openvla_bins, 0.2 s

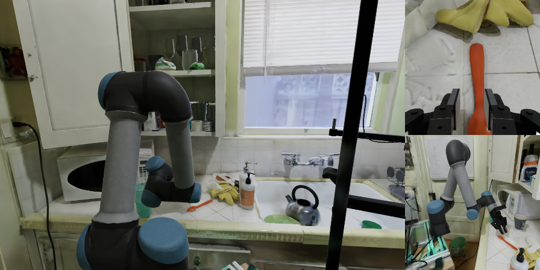R -45 298 997, 54 62 56, 61 17 -78, 24. Camera 573, -2 -98 -22

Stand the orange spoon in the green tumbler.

131 132 130 129 126 126 72
